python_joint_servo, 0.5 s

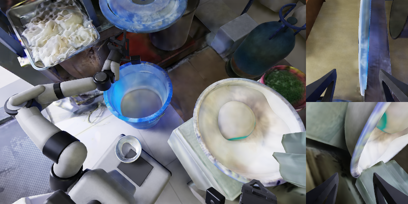R joints -151 96 -105 -112 -2 -14 -72, 300 -332 850, 66 -17 -73, 70 48 52, 48. L joints -42 84 -38 -130 -1 48 19, 549 340 765, 96 24 11, 11 3 -99, 59. Camera 216 -51 1324, 26 19 -95, 58 -81 0
right.servo_j([-2.629, 1.668, -1.829, -1.959, -0.027, -0.238, -1.258])
right.gripper.move(0.048)
left.servo_j([-0.735, 1.462, -0.665, -2.271, -0.020, 0.846, 0.336])
left.gripper.move(0.059)

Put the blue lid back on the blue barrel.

right.gripper.move(0.050)
left.servo_j([-0.597, 1.503, -0.519, -2.282, -0.027, 0.806, 0.334])
left.gripper.move(0.060)
